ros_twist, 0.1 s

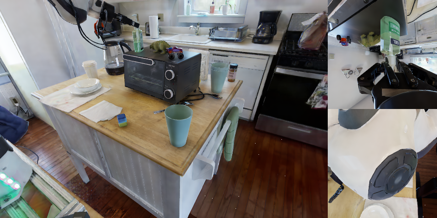R 722 53 333, 72 -55 -42, 61 79 0, 26. Camera 12 -551 413, 71 46 -54, 52 -85 -4

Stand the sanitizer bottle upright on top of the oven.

twist: {linear: {x: 0.004, y: 0.003, z: 0.003}, angular: {x: 0.00, y: 0.00, z: 0.00}}
gripper: {position: 0.000}
